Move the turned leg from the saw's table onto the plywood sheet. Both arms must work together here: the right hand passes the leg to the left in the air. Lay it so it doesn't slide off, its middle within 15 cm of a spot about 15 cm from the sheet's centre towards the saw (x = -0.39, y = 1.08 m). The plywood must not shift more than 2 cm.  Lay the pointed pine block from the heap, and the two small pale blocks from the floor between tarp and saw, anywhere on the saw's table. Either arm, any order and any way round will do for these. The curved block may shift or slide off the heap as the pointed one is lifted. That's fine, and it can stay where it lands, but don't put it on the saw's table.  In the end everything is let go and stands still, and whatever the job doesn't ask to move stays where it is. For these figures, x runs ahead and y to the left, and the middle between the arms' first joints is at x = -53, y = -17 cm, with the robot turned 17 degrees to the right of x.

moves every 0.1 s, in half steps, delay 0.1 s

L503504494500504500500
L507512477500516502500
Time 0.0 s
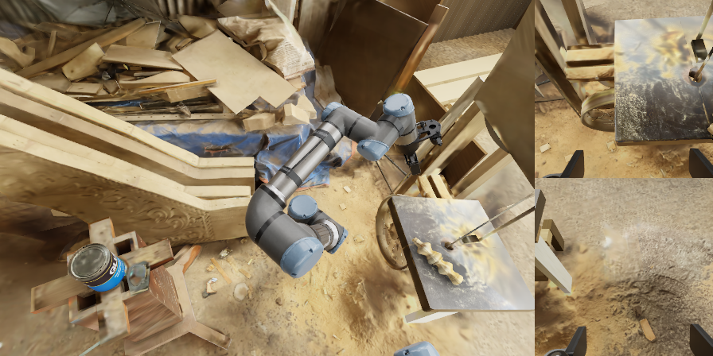C555 R635699224547588500502499400087 L631696403550586501501500400088

L514524449500536502500
L520538416498558504500
L522552382498578502500
L519560353496596502500
L514566332496608498500
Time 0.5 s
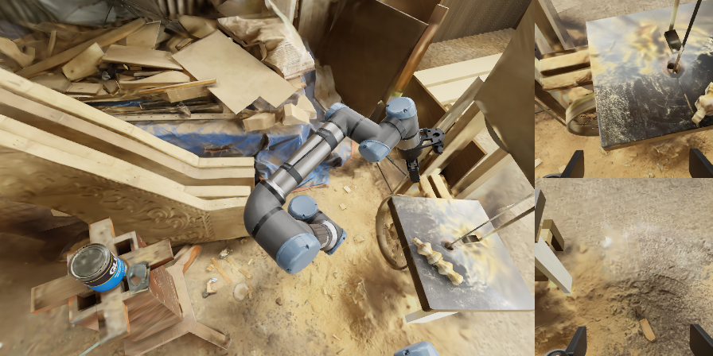C555 R635699224547588500502499400087 L633700394548587490480500402088

L507566320495614495500
L498564316493614491500
L489558323489608489500
L481550339489598489500
L478540364489582489500
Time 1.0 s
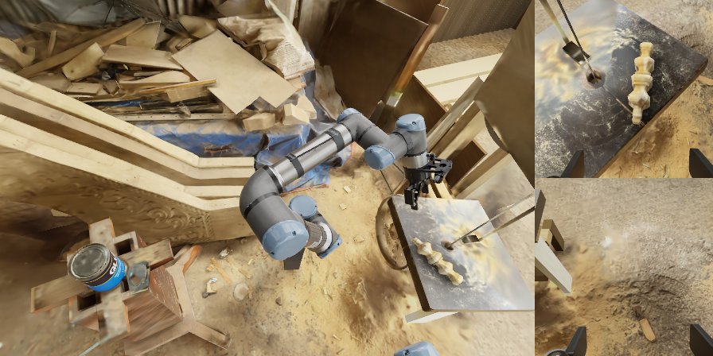C555 R635699224547588500502499400087 L634710366535585460426499433088

L482530399491562491500
L486520434495540493500
L493512461496524496500
L494506479498512498500
L497502490498506500500
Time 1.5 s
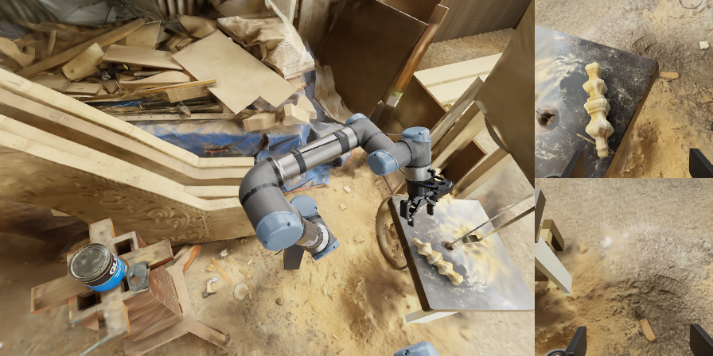C555 R635699224547588500502499400087 L631714354527582449411500454088

L499502494
hold
hold
hold
hold
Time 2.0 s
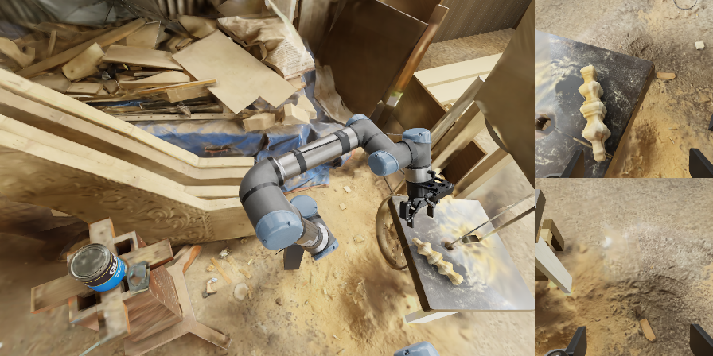C555 R635699224547588500502499400087 L631714353526582448411499455088

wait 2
R502500502
R505502509498494502500
R512504520497486506500
R520508535495476509500
R528512550494466513500
R536516567492454515500
R545520580492444517500
R551526595492436519500
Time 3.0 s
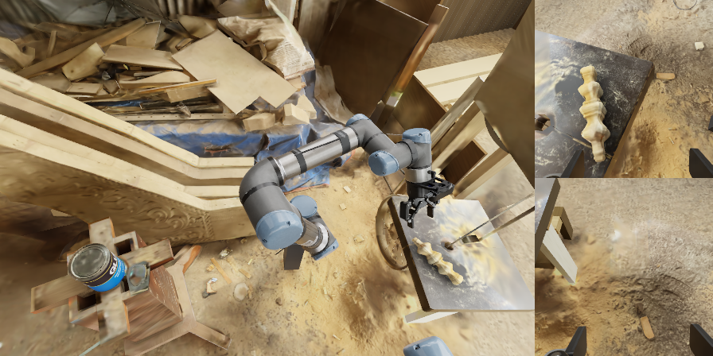C555 R639701231541591504518496402087 L631714353526582448411499455088

R556530607491428521500
R560536620493420523500
R563542630495414524500
R564548639497408524500
R565552647501402524500
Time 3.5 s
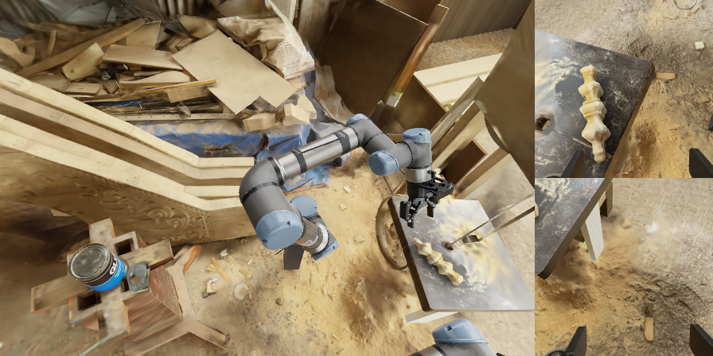C555 R647705246528595513551497414087 L631714353526582448411500455088

R564558653505400523500
R564564659510398521500
R563570663512396520500
R559576664516396518500
R557580664520398516500
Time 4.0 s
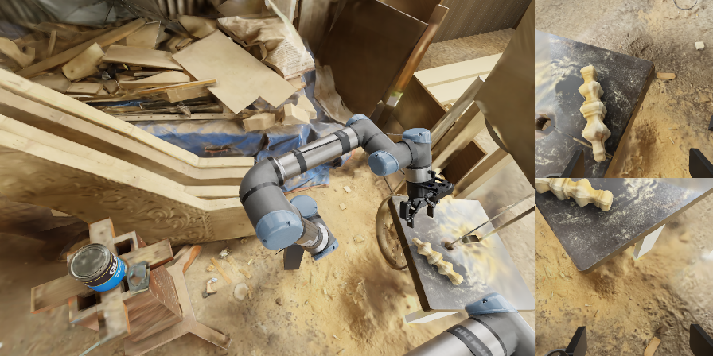C555 R657714268507597525587506451087 L631714353526582449411500455088

R553584663524400515500
R547586661528404515500
R544588656531408514500
R539590650533414512500
R533588643535420510500
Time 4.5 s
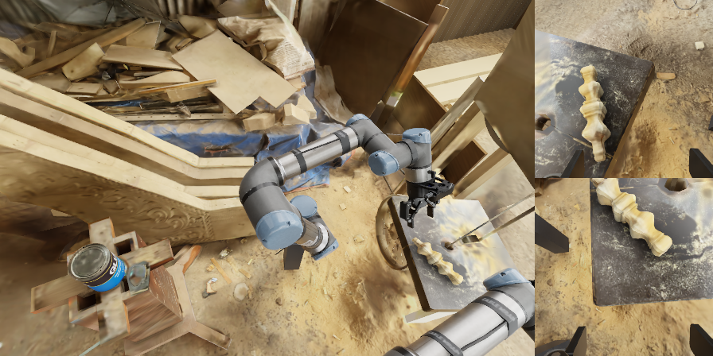C555 R665728294481592535598518507087 L631714353526582449411500455088

R530588635535426508500
R526584624536432506500
R523580613534440506500
R518574601532448504500
R514566588530454504500
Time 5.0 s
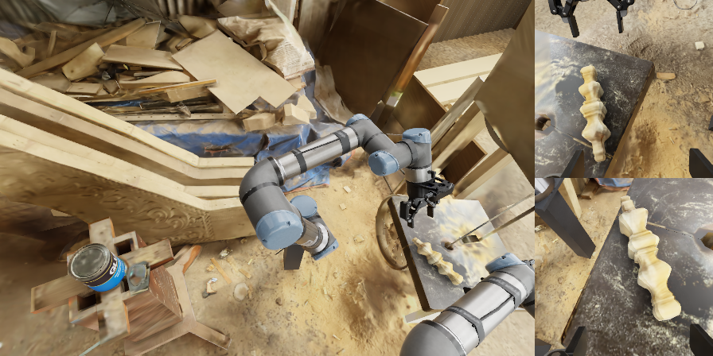C555 R669741313464584540588517544087 L631714353526582449411500455088

R511556574526462503500
R507546557522470503500
R505534541516480502500
R503522527510488501500
R502512516506494501500
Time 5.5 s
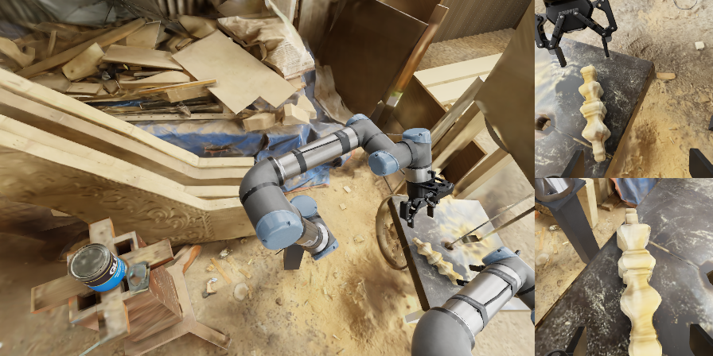C555 R671747322456579543580512559087 L631714353526582449411500455088

R503506508
R502502504
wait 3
R497510508
R492516513
R488524517
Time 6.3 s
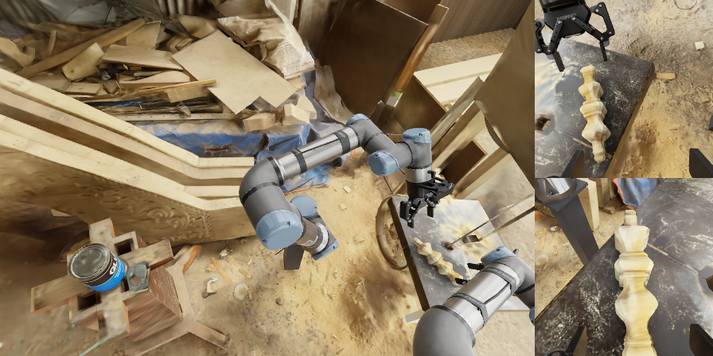C555 R671749324456578544579511561087 L631714353526582448411500455088

R484528518
R484530518
R484528516
R486524514498498500500
R487522511
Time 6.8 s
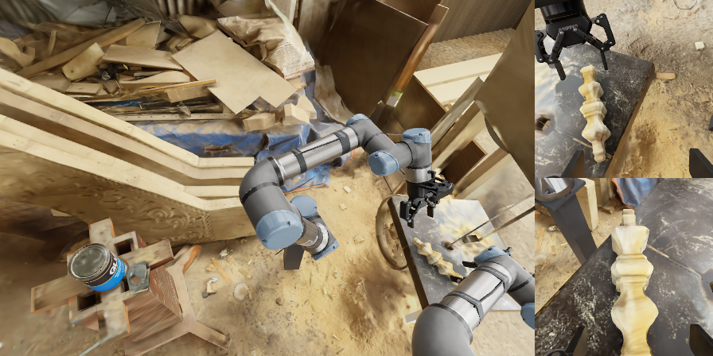C555 R669752326456578544579511561087 L631714353526582448411500455088

R487520511
R487520509
R489518507
R489518507
R489516505
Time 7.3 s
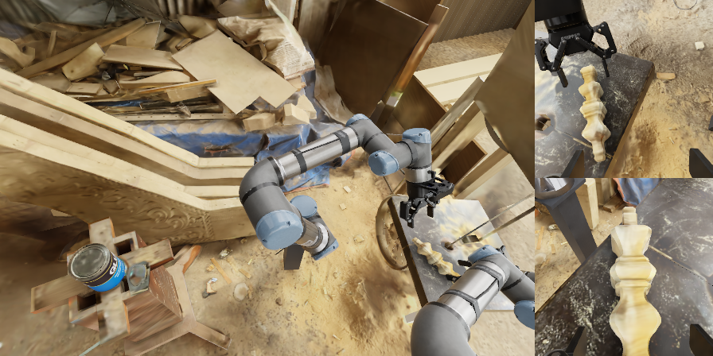C555 R668755328455578543578511562087 L631714353526582448411500455088

R491516505
R491514505
R491512505
R492512503
R494510503
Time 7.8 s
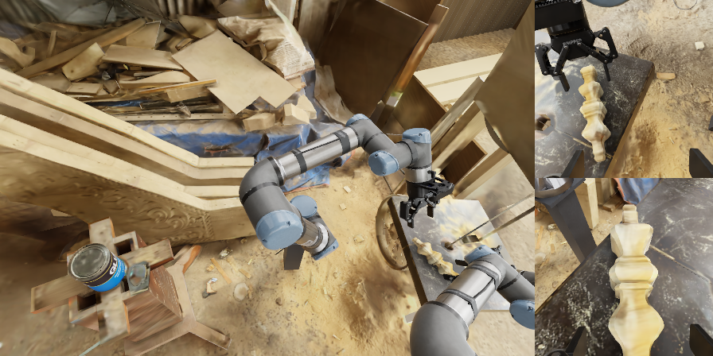C555 R666757329455579543578511562087 L631714353526582448411500455088

R494510503
R494510503
R494510503
R494510501
R494508501
